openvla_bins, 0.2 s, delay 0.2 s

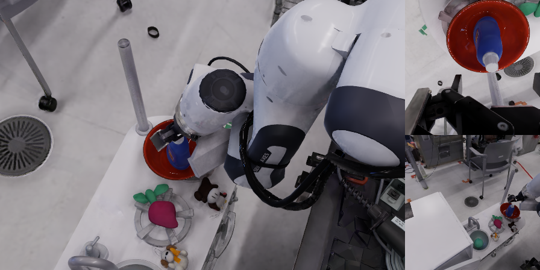R -46 -9 1164, -22 17 96, -83 49 -28, 87. Camera 1212, 0 -47 -88

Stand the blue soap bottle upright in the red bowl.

done
